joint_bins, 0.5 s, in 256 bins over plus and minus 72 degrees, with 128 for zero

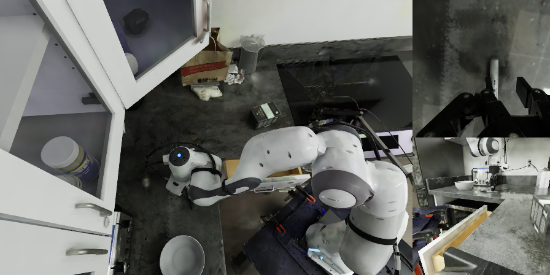R joints 4 33 27 -109 -21 135 -113, 545 298 27, -2 -2 -100, -44 -90 3, 36. Camera 291 417 1031, 35 -30 -89, -64 -77 0

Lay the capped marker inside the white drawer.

128 129 128 128 127 129 128 105
